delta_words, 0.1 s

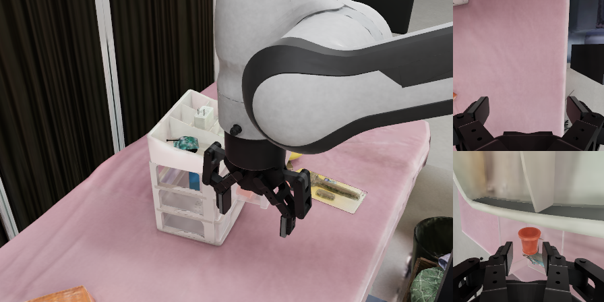R 42 583 777, -24 72 -65, 26 69 68, 34. L 34 451 493, 1 100 1, 86 -1 -51, 85. Camera 760, -1 57 82, 100 1 0

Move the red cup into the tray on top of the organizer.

R left 11 down 13 near 6 cw 1 tipleft 1 open 1
